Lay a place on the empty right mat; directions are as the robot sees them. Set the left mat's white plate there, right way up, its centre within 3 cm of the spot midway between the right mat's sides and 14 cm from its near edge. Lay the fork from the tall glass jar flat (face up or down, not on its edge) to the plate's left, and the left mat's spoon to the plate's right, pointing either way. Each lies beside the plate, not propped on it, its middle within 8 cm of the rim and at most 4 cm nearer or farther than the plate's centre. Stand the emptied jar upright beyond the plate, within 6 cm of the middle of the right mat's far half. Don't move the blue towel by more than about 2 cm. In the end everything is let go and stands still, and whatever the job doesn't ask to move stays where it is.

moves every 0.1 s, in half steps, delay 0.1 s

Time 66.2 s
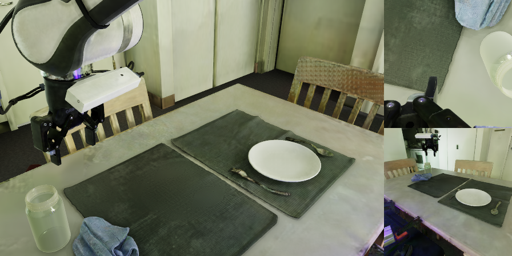C531 R443596382490599501448496415081e552493329

R432518502507500508500
R440518506506500506507
R445516509506502504507
R449514511506502504505
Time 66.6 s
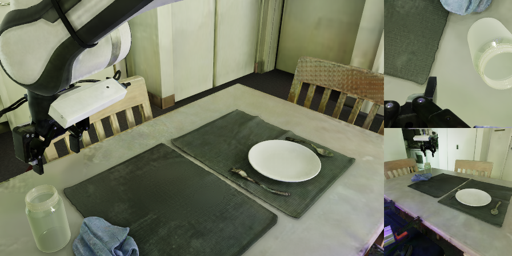C531 R436598379486599504449496414085e549495328

R451514509504502504500
R453514509504502504500
R455514509504502504500
R455514509504502504500
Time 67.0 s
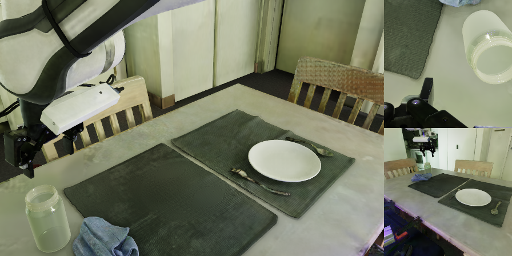C531 R433599378484599506450497414088e547496328

R457514509
R463512512
R467510514
R471508516
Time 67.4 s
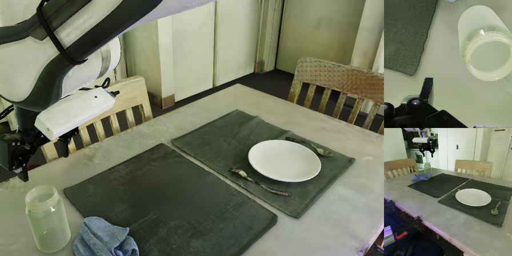C531 R431600376483598506450497413088e546498327

R473506518
R475506517
R475508517
R477506517
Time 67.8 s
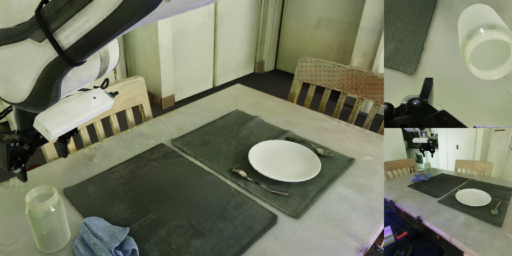C531 R430601377483598507450497414088e546498328

R477498515
R481488511
R490482507
R498484502
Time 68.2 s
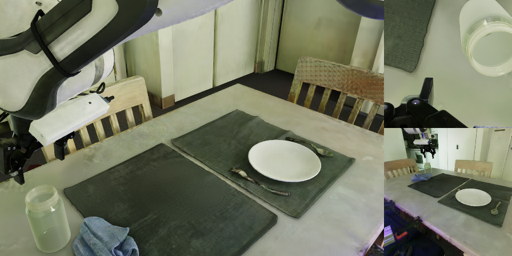C531 R427603379482598508449498414088e544502328

R504490498
R506496496
R506500494
R506500494
